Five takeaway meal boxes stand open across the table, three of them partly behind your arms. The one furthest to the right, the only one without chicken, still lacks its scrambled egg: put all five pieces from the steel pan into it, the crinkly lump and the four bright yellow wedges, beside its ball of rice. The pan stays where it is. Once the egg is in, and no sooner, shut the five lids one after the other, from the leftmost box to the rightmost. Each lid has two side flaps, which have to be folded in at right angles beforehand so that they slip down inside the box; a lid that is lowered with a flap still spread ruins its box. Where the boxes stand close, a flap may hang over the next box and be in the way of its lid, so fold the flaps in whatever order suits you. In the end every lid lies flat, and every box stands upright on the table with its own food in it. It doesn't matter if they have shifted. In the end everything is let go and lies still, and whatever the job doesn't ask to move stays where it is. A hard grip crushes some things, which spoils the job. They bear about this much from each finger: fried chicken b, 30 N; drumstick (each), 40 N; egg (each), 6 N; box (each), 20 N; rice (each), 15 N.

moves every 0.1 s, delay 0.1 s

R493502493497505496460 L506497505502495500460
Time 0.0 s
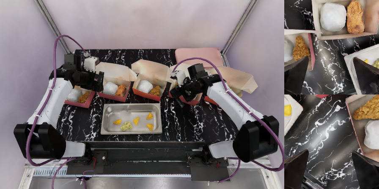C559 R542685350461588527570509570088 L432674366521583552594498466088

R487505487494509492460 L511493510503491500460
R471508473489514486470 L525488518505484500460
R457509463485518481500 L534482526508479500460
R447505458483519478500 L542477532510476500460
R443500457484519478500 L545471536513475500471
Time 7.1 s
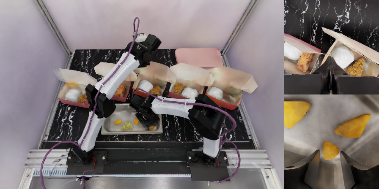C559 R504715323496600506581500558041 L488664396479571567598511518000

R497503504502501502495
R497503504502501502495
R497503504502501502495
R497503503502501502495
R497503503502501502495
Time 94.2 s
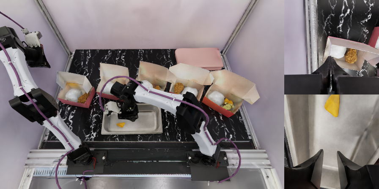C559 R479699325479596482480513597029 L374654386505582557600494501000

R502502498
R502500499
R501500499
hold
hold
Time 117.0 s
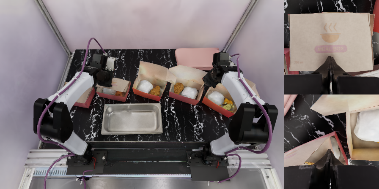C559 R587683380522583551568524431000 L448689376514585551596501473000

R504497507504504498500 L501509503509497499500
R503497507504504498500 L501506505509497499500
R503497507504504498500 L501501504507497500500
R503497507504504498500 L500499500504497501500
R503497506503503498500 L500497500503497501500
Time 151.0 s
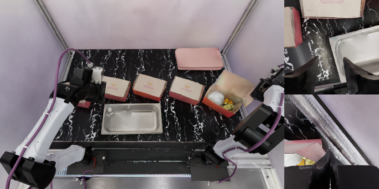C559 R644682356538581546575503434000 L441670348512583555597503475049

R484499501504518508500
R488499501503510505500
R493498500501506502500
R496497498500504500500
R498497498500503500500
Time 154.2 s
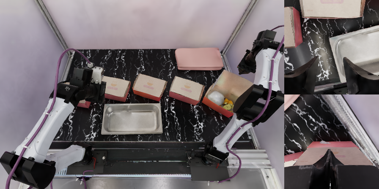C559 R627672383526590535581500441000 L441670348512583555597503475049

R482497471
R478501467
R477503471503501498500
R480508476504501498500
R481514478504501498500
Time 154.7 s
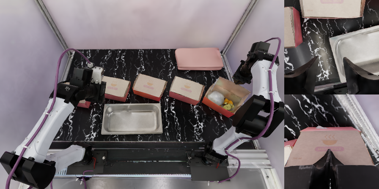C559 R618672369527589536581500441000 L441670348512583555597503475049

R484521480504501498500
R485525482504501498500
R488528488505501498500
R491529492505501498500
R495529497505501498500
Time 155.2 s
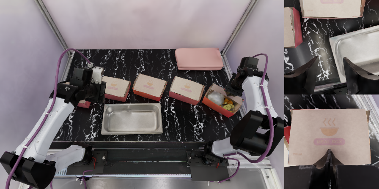C559 R610682359527589536581499441000 L441670348512583555597503475049

R497529500504501498500
R500526503504501498500
R501522505505501498500
R501517503503501499500
R500513500500500500500
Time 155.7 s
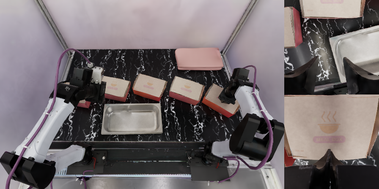C559 R608694355527589537581500441000 L441670348512583555597503475049

R501507501
R501505501
R501505501
R501505501
R501504501
R501504501
R501504501
R501504501
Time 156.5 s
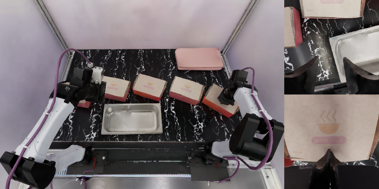C559 R608695355527589537581500441000 L441670348512583555597503475049

R501503501
R501503500
R500503500
R500503499
R500503499
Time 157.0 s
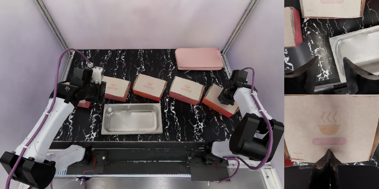C559 R608695355527589537581500441000 L441670348512583555597503475049

hold
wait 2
R499491496498500500540
R498482492496500501540
R492467478494500502540
R488452466493500502512
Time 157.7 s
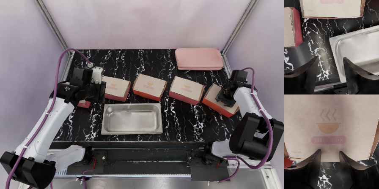C559 R607694354526590534581499441042 L441670348512583555597503475049

R482446452496501501508
R477445440
R475453436
R475461436
R482469456501501500500
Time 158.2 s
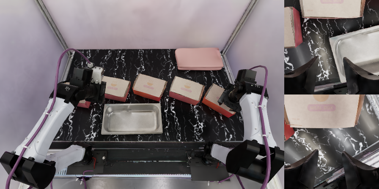C559 R601678339526591534581498441049 L441670348512583555597503475049

R488474474504501499500
R494481488504501498500
R497485495504501499500
R499488497503502499500
R499488498503502499500
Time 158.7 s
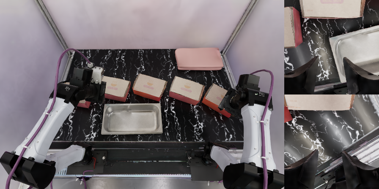C559 R598673331526590535582498442049 L441670348512583555597503475049

R499488498503502499500
R499488498503501499500
R499490499503501499500
R500493499
R500498499
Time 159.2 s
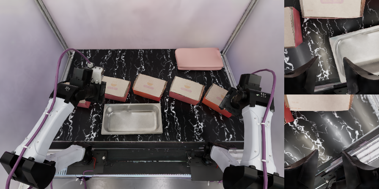C559 R597670330528589537581499441049 L441670348512583555597503475049

hold
hold
hold
hold
hold
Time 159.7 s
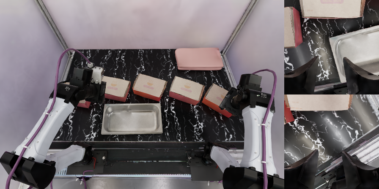C559 R597670330528589537581499441049 L441670348512583555597503475049

hold
hold
hold
hold
hold
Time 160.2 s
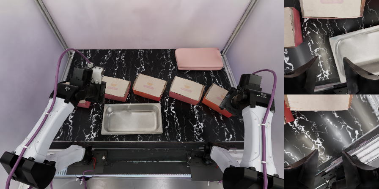C559 R597670330528589537581499441049 L441670348512583555597503475049

hold
hold
hold
hold
hold
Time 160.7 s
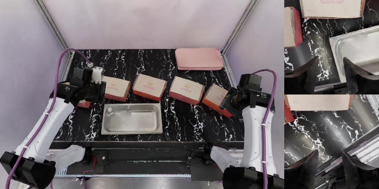C559 R597670330528589537581499441049 L441670348512583555597503475049

done
